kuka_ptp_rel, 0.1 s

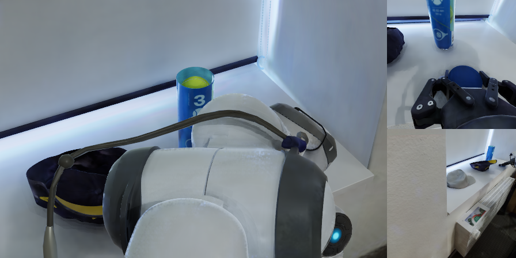R joints -28 58 -8 -87 120 143 41, 697 -391 15, 86 2 -52, 1 -100 -2, 78. Camera -123 -2 919, 73 -24 -64, -32 -95 0

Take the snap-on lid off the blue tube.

PTP_REL {A1 -0.09, A2 0.03, A3 0.05, A4 -0.06, A5 0.24, A6 -0.20, A7 -0.12}
GRIP(37.2)
